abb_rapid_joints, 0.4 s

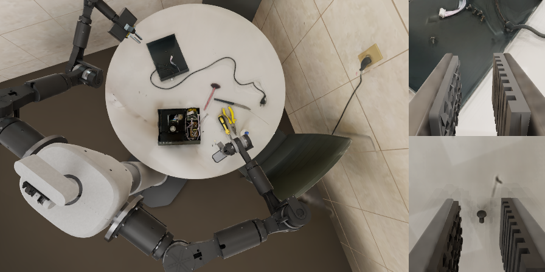R joints -14 54 -12 -96 77 71 -8, 412 -339 42, 0 1 -100, 94 -33 -1, 18. L joints -131 -89 78 -71 -41 111 80, 629 368 139, 5 -71 -71, -100 -7 -1, 15. Camera 298 -293 1338, 10 7 -99, 58 -81 0
T_ROB_R: MoveAbsJ [-13.7,53.6,-12.0,-95.6,76.8,71.0,-8.3], vmax, fine, tool0;
T_ROB_R: g_MoveTo 17.8;
T_ROB_L: MoveAbsJ [-130.9,-88.8,77.7,-71.5,-41.0,110.9,80.1], vmax, fine, tool0;
T_ROB_L: g_MoveTo 15.0;

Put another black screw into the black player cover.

T_ROB_R: MoveAbsJ [-13.7,53.4,-12.4,-95.7,76.5,70.9,-8.1], vmax, fine, tool0;
T_ROB_R: g_MoveTo 17.6;
T_ROB_L: g_MoveTo 14.8;
